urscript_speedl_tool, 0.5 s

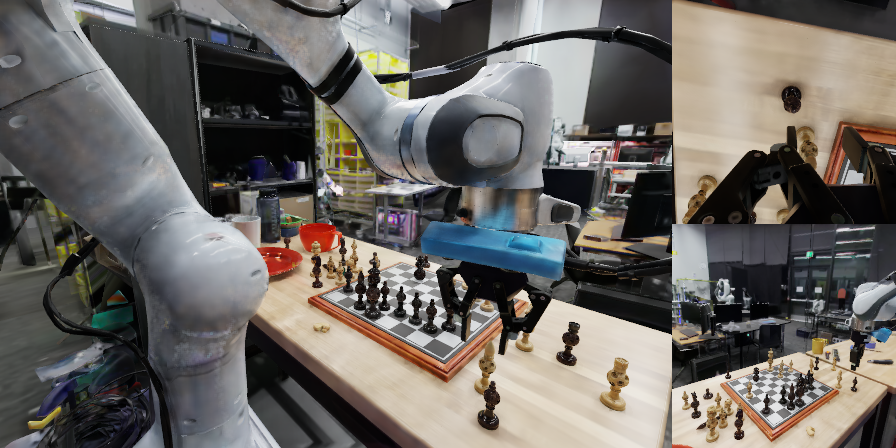R 203 263 396, 1 100 0, -78 1 62, 41. Camera 387, 0 24 97, 100 0 0

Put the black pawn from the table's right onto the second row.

speedl(in_tool([0.005, -0.009, 0.041, 0.00, 0.01, -0.06]), a=5)
rq_move(130)
